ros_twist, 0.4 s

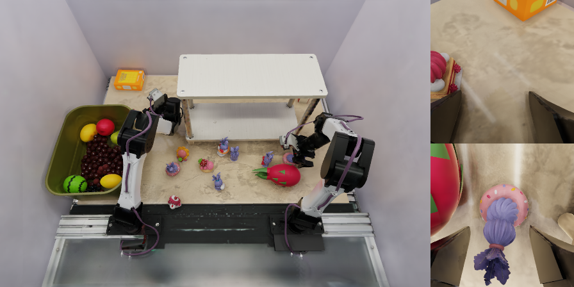R 272 -350 39, 0 43 -90, 100 -1 0, 78. L 535 301 18, 65 72 -24, 74 -67 0, 86. Camera -167 9 954, 49 -1 -87, -1 -100 1

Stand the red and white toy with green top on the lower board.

right_twist: {linear: {x: 0.001, y: -0.001, z: 0.002}, angular: {x: 0.00, y: 0.00, z: 0.00}}
right_gripper: {position: 0.078}
left_twist: {linear: {x: 0.000, y: -0.001, z: 0.000}, angular: {x: 0.00, y: 0.00, z: 0.00}}
left_gripper: {position: 0.086}
